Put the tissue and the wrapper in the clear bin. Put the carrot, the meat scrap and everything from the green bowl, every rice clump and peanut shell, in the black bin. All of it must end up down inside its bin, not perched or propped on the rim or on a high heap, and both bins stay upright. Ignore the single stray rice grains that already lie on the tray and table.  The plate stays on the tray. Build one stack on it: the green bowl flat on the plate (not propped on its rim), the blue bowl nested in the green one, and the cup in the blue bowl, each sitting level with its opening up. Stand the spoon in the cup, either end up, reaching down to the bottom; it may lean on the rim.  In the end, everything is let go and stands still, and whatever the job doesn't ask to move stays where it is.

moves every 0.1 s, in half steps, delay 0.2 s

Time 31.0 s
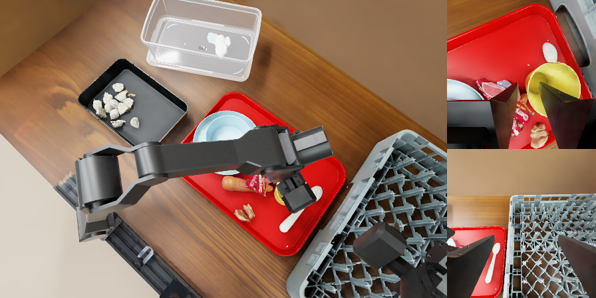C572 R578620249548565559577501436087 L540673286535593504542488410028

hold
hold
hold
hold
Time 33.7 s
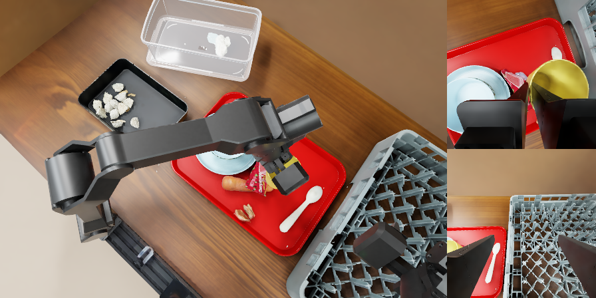C572 R578620249548565559577501436087 L527654297535593509554488417002

L399478580501468499499
L405510574503468500499
L414534569501468501499
L444568548500478500499
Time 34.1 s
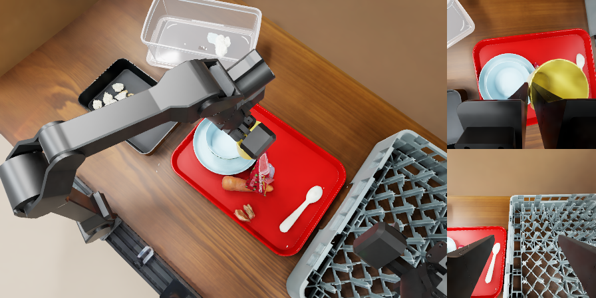C572 R578620249548565559577501436087 L507650313532593517571488431002

L466590531500486500499
L488578511
L497556503
L501530501
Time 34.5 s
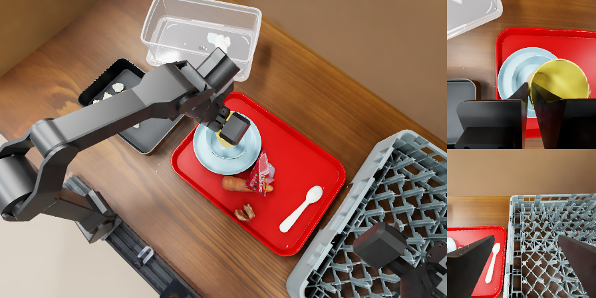C572 R578620249548565559577501436087 L498665320529593521579489439002

L501518501
L500508500
L499502501
hold
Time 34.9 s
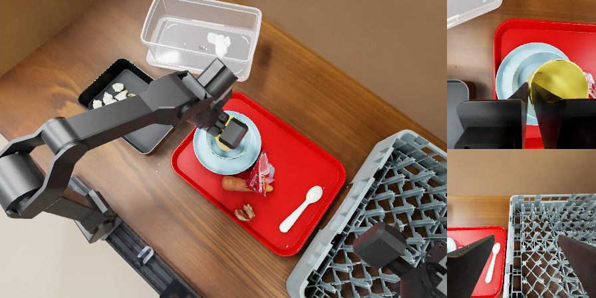C572 R578620249548565559577501436087 L499669320529593521578489439002

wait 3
L501498501500500500517
L500500500500500500517
L499484499500500500514
L496470496
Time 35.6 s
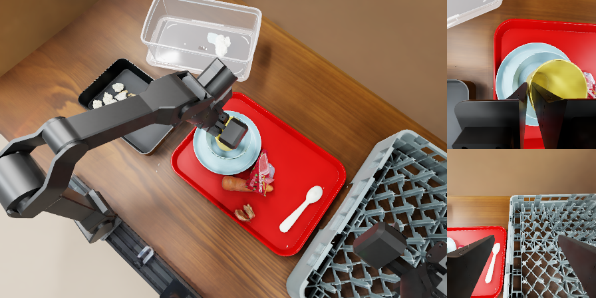C572 R578620249548565559577501436087 L499669320529593521579489439022

L496460496
L495460497
L496474498
L499492499
